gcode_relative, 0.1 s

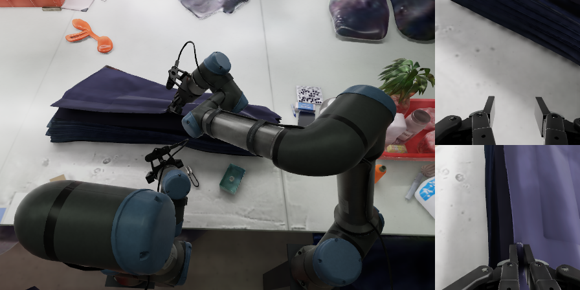R 525 224 197, 4 60 -80, 100 -8 -1, 9. L 327 250 84, 54 36 -76, 55 -83 0, 44. Camera -110 28 1009, 51 1 -86, 4 -100 1

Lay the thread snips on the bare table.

T1 G91 G1 X-4.8 Y0.2 Z-15.9 A0.0 B0.0 C0.0 S0.0
T2 G91 G1 X-0.1 Y-1.2 Z0.4 A0.0 B0.0 C0.0 S43.8
